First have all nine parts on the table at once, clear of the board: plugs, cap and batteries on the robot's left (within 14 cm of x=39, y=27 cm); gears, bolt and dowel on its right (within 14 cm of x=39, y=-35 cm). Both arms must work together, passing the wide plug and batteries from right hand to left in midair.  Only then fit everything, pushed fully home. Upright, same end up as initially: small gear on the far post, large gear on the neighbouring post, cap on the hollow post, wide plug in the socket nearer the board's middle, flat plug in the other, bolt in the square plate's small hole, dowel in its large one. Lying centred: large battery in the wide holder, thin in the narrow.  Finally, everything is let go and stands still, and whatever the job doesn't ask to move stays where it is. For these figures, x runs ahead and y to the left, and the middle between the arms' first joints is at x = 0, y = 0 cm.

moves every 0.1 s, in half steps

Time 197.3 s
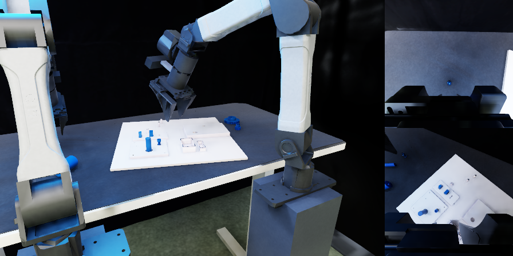C520 R487562440460586532563501578057 L395572432478586545589499545038

R568510557500524497500
R556508551500520497500
R554506551501520499500
R551504554501520501500
R564508564501524501500
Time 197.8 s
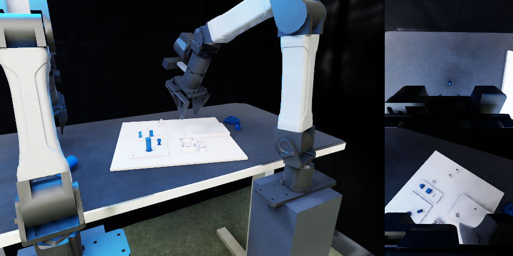C520 R498564450466587536574501567057 L395572433478586546589499545038

R552506552501520501500
R549508552503520500500
R549510552501518499500
R561514564500522500500
R552514555499520499500
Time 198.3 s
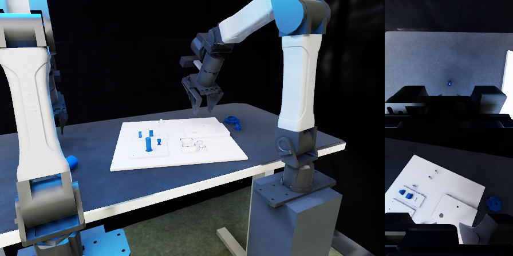C520 R510564460471586543583500555057 L395572433478586546589499545038

R551518557499520499500
R548522559497520497500
R554524571497522497500
R547516567499520499500
R544510569503520500500
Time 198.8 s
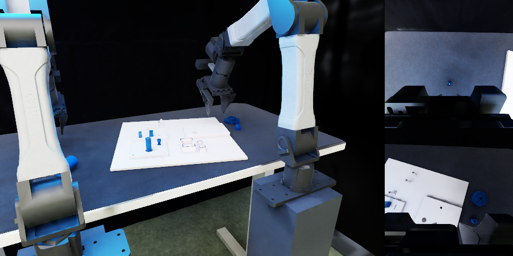C520 R521567469478587544590500543057 L395572433478586546589499545038

R547506572503520500500
R556510582503524500500
R548510571501520499500
R547512567500520500500
R542512562500518500500
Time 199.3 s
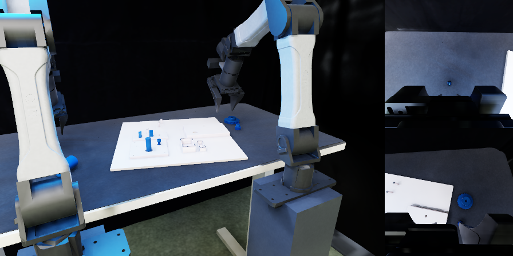C520 R530567479483586548595500532057 L395572433478586546589499545038

R544512564500520500500
R544514558500520500500
R535514550499518499500
R524512538499514499500
R521512535499512499500
